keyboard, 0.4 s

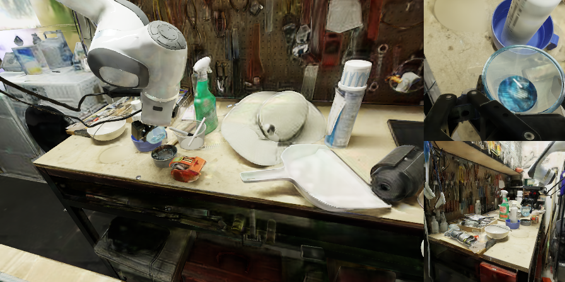R -206 341 572, -36 83 42, 67 -8 74, 77. Camera 447, -4 56 83, 100 8 0

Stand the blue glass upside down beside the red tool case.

> a50 f5 s2 k8 q2 l15 x41
